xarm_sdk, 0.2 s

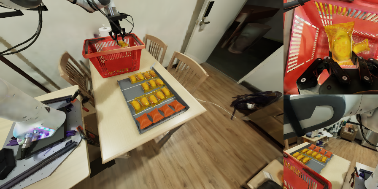R 616 391 251, 8 -27 -96, -100 -7 -6, 52. Camera 385 -421 575, 29 53 -80, 88 -48 -1
arm.set_servo_cartesian([616.2, 391.1, 251.0, -176.5, -15.8, -86.9])
arm.set_gripper_position(501)

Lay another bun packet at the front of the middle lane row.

arm.set_servo_cartesian([601.8, 385.6, 247.0, -177.9, -16.1, -87.2])
arm.set_gripper_position(498)
